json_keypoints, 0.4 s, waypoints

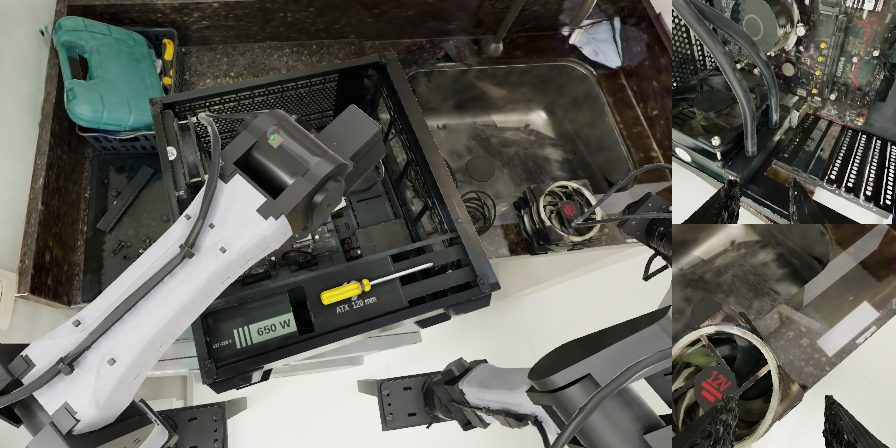R 235 -577 169, 53 -40 -75, -65 -76 -5, 43. L 282 40 243, 40 30 -87, -86 -21 -47, 27. Camera 60 -2 739, 34 -12 -93, -13 -99 8
{"right": {"points": [171.3, -528.7, 259.1, 255.0, -552.8, 170.7, 214.1, -600.7, 167.5]}, "left": {"points": [234.0, 4.3, 347.1, 261.9, 35.6, 232.2, 302.1, 45.3, 254.1]}}

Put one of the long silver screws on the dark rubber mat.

{"right": {"points": [171.1, -529.0, 258.6, 255.1, -552.8, 170.4, 213.8, -600.7, 166.8]}, "left": {"points": [296.6, 26.9, 315.2, 330.2, 66.7, 204.4, 370.3, 73.3, 229.3]}}
